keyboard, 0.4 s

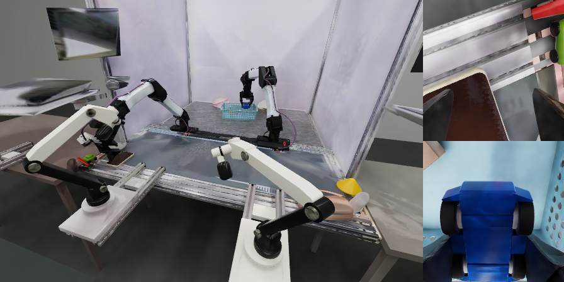R 281 453 1497, 4 94 33, 99 0 -11, 58. L -525 492 790, -51 83 -23, -78 -33 53, 71. Camera 550, 0 46 89, 100 0 0

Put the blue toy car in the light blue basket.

R> f1 s1 x40 L> a38 f6 w13 i1 e2
